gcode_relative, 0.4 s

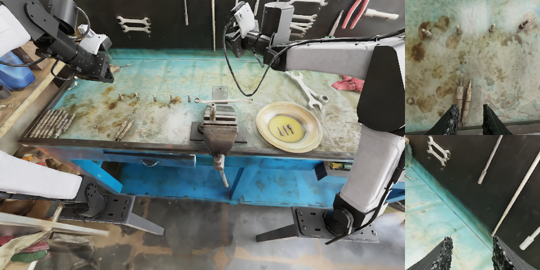R 538 -39 273, 75 64 -16, 65 -68 34, 35. L 340 343 230, 45 -5 -89, -13 -99 -1, 23. Camera -87 2 563, 56 6 -83, 7 -100 -3

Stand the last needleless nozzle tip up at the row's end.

T1 G91 G1 X0.0 Y0.0 Z0.0 A0.0 B0.0 C0.0 S35.8
T2 G91 G1 X0.5 Y0.1 Z1.2 A-0.2 B-0.4 C0.0 S23.5
